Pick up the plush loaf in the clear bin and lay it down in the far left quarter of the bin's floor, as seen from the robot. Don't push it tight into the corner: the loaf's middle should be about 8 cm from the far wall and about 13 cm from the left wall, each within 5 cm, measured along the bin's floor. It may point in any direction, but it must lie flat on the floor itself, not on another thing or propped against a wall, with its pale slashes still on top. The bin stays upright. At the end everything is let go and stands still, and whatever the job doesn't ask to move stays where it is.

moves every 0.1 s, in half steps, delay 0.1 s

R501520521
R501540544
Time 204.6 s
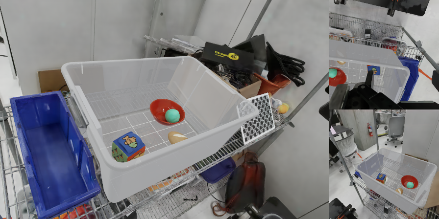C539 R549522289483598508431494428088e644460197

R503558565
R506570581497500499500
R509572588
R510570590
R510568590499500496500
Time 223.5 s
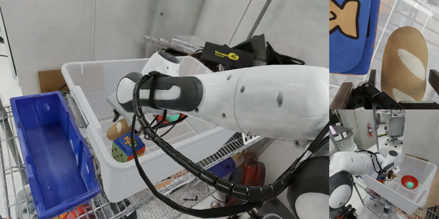C539 R496641378475597504418476552081e572533282

hold
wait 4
R508468497
R514438497
R522398496
R531370493
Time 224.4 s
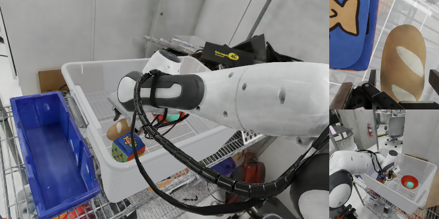C539 R496639379474597505419476553081e572530282

R543354488
R554350484496496495500
R563352481495496493500
R570356481495496493500
R572364482495496493500
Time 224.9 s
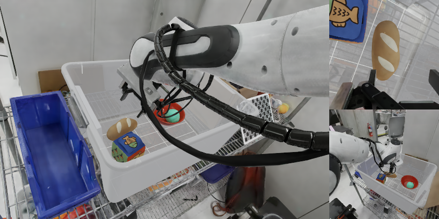C539 R500614381472596507420473553081e574511280

R571370484495496493500
R558410483495496491500
R543448484495496493500
R531480484495496493500
R523498487497496492500
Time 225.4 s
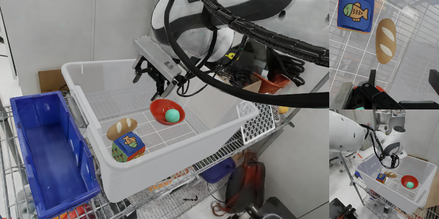C539 R507595381472596506419474553081e579497276

R520502490497498492500
R517498494498498494500
R511492496
R510490498
R506492498
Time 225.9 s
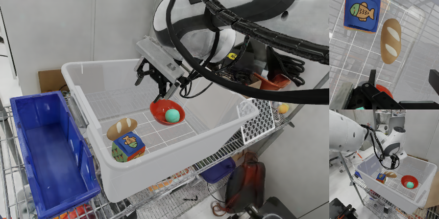C539 R509596380474597504418476553081e579496276

R502496499
hold
hold
hold
hold
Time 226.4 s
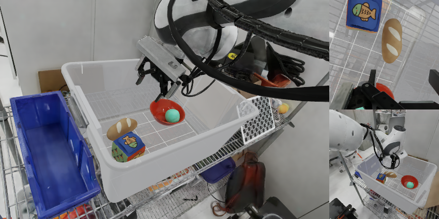C539 R510595379475597504418477552081e579495275

hold
hold
hold
hold
hold
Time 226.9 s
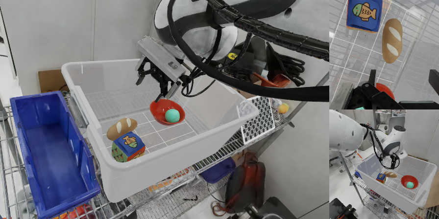C539 R510595379475597504418477553081e579495275

hold
hold
hold
hold
hold
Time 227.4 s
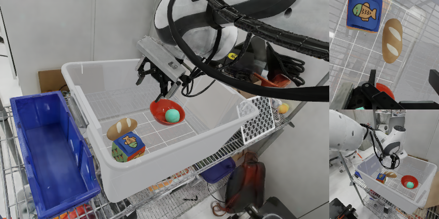C539 R510595379475597504418477553081e579495275

hold
hold
hold
hold
hold
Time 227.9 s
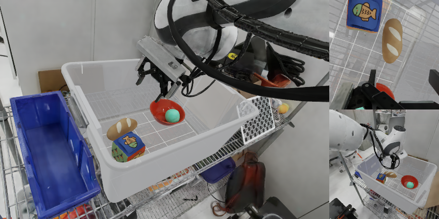C539 R510595379475597504418477553081e579495275

done
